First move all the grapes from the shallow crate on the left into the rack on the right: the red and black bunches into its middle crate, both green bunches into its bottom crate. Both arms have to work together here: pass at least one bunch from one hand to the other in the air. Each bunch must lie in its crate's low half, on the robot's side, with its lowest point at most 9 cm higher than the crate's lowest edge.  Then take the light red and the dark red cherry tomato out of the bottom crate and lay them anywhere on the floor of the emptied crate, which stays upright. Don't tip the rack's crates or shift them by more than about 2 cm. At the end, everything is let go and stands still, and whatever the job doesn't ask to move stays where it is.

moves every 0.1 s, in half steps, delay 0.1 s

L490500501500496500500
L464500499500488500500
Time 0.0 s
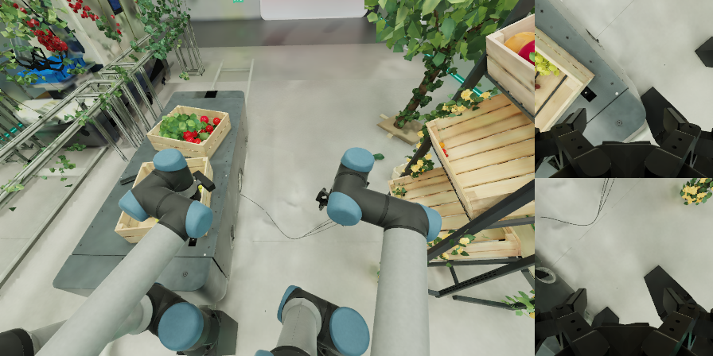C549 R550666346499600501574501433085 L428668347500600498573499432085

L426500498500474500500
L388500491500460500500
L362502479500450500500
L345502464500444500500
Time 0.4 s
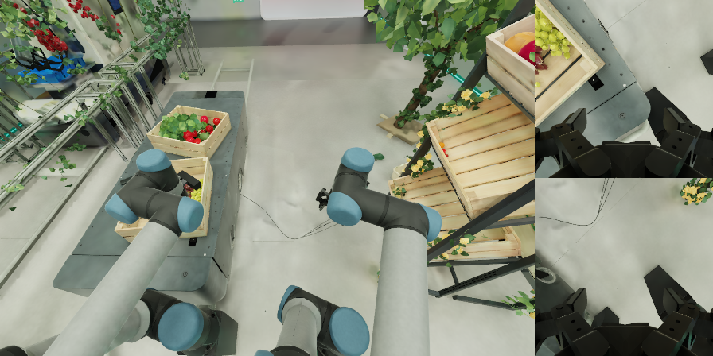C549 R550666346499600501574501433085 L411668346501600499586499449085

L342502448500442500500
L348502434500442500500
L365502427498446500500
L387502426498452500500
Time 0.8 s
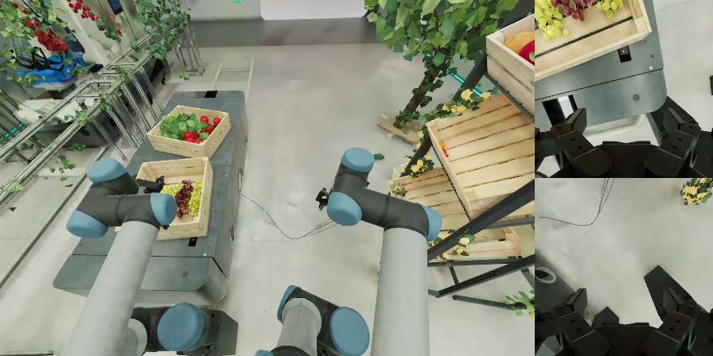C549 R550666346499600501574501433085 L384668336501600499598499482085

L414502436498462500500
L448502456500476500500
L477502479500490500500
L495502493
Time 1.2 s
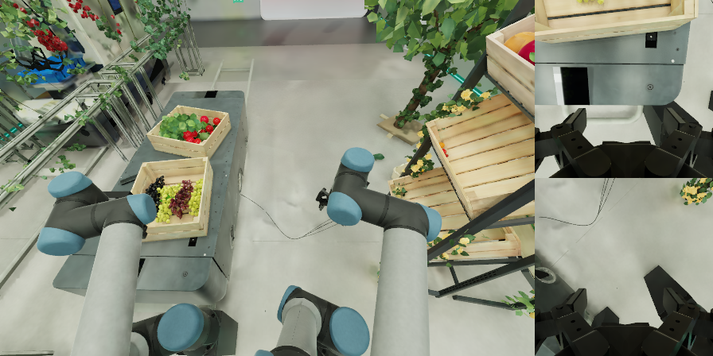C549 R550666346499600501574501433085 L372668328501600499600499500085

L500504498
L500504498
L500504498
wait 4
R499496506
R495488522500496500500
R487474547500492500500
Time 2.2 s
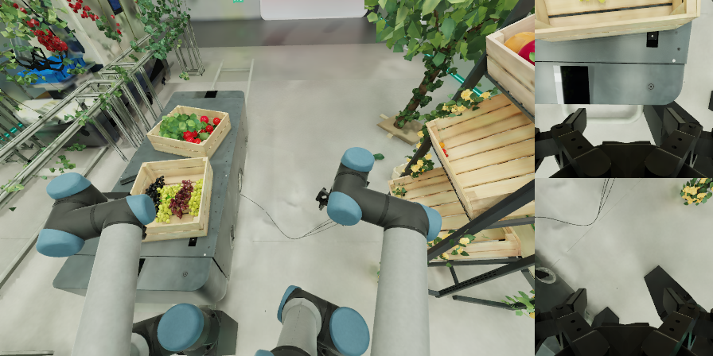C549 R550665347499600501574501433085 L372668327501600499600499500085

R477464576502488498500
R464454602502486498500
R446452626502484498500
R425454647502480500500
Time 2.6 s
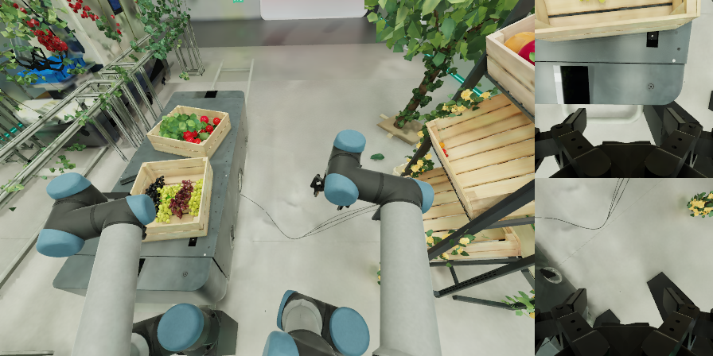C549 R544657363500600503580502440085 L372668327501600499600499500085

R399462664504478501500
R369474676504474501500
R334488681504474499500
R300508676504472499500
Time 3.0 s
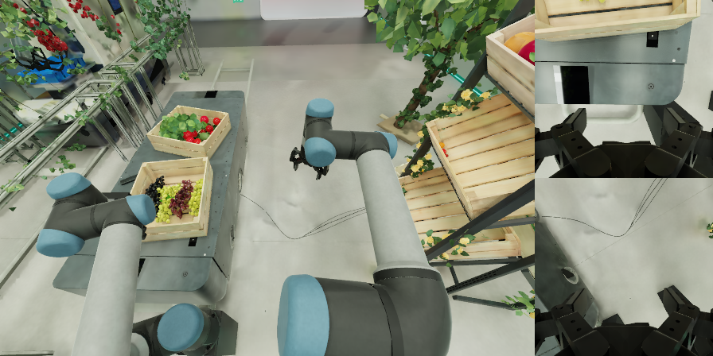C549 R523652394499600505588503452085 L372668327501600499600499500085

R267528664504472501500
R238550641504470503500
R214570614504472503500
R310552562504482501500
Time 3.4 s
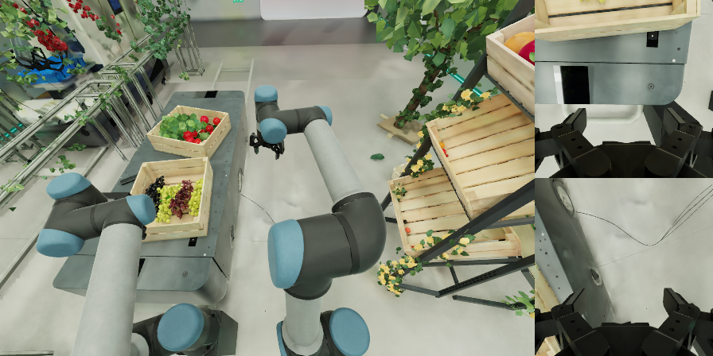C549 R478658421497600508595505469085 L372668327501600499600499500085

R303562539502482500500
R281578522502480500500
R302572517502482502500
R309578494502484502500
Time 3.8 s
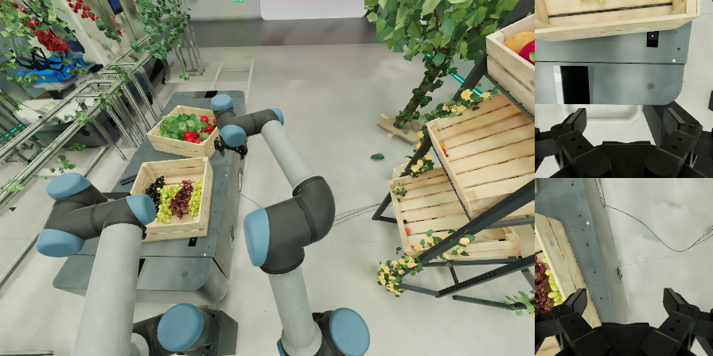C549 R440671427496599509598506481085 L372668327501600499600499500085

R298586474502484502500
R232618453502478502500
R263616435502480502500
R300606428502482502500
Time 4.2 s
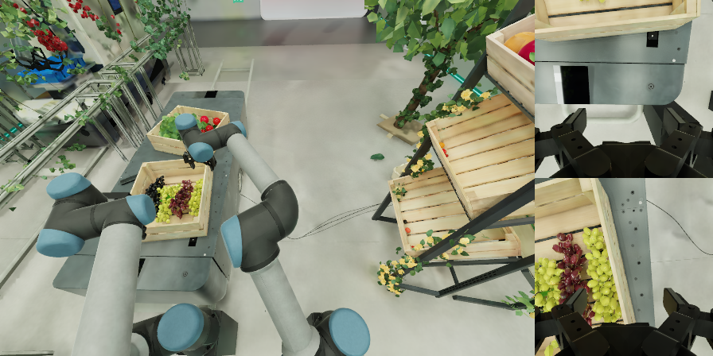C549 R402687420493599510599508492085 L372668327501600499600499500085

R340590431502486502500
R383570443500490500500
R431544462
R470524482
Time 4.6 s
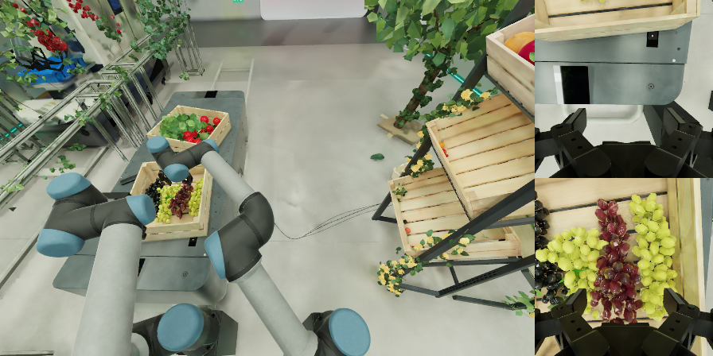C549 R378700410492599510600509499085 L372668327501600499600499500085

R493512493
R498506498
R500506500
R500504500
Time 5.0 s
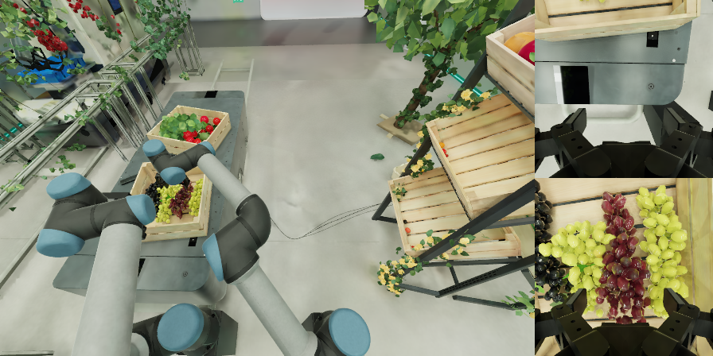C549 R377701409492599510600508499085 L372668327501600499600499500085

hold
hold
hold
R498544512
R496622530500498500500
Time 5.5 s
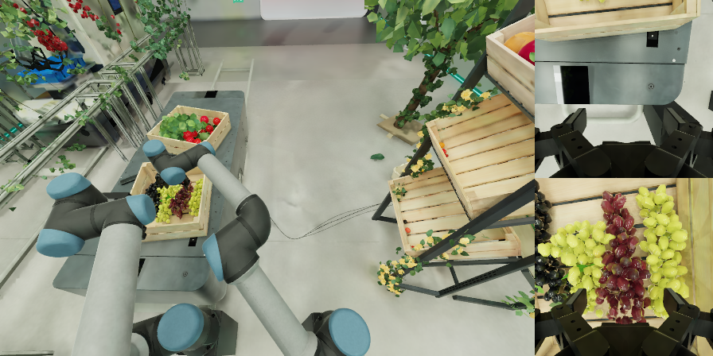C549 R377702409492599510600508499085 L372668327501600499600499500085

R497656534
R499606522
R501536506
hold
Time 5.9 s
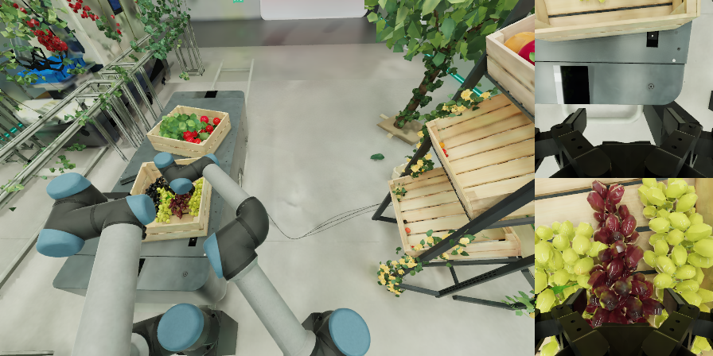C549 R376722413492599510600508500085 L372668327501600499600499500085

hold
hold
hold
R500500500500500500460
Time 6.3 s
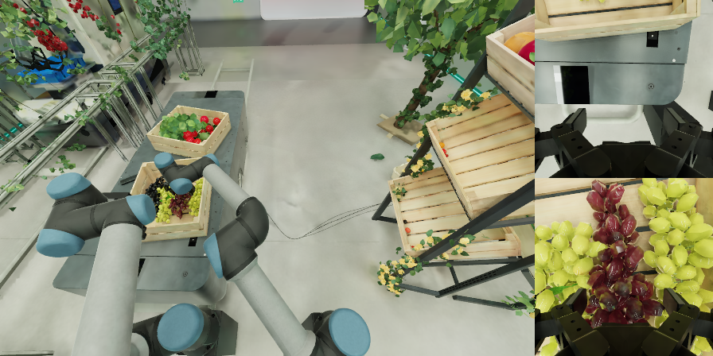C549 R377722413492599510600508500085 L372668327501600499600499500085

R500502502502500500460
R500502502502500500460
R500502500500500500460
R500502498498500500460
